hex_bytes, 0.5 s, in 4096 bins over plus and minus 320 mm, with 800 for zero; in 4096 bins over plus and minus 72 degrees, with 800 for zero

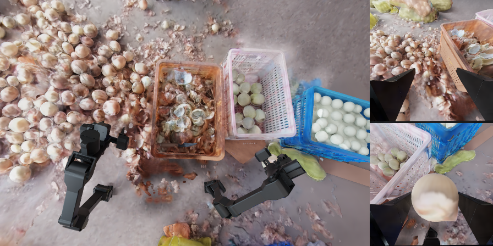R 529 830 -11, 45 83 33, 58 0 -81, 76. L -199 801 142, 22 64 73, 96 -1 -28, 86. Camera 1181, 13 97 20, 99 -14 0

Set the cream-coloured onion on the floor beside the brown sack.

6CB9EAA3E72A6FD985971800800800800800800010
